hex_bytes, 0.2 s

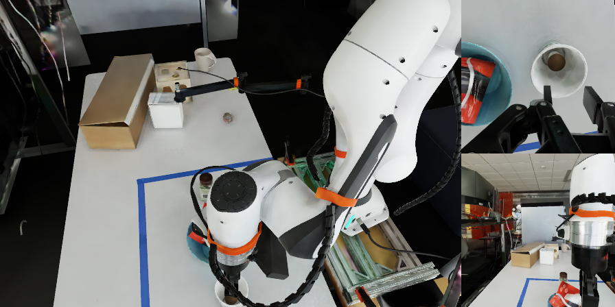R 3 721 271, 0 100 0, -3 0 -100, 38. Camera 919, 0 74 67, 100 0 0

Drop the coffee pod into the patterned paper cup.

done
